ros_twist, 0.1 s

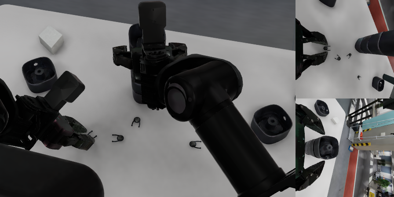R 640 11 184, 78 25 -57, 30 -95 -1, 94. L 469 121 17, 43 -32 -84, -60 -80 0, 26. Camera -13 -144 951, 55 13 -83, 23 -97 0

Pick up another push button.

right_twist: {linear: {x: -0.097, y: -0.030, z: 0.074}, angular: {x: 0.00, y: 0.00, z: 0.00}}
right_gripper: {position: 0.095}
left_twist: {linear: {x: 0.004, y: -0.002, z: -0.004}, angular: {x: 0.00, y: 0.00, z: 0.00}}
left_gripper: {position: 0.019}
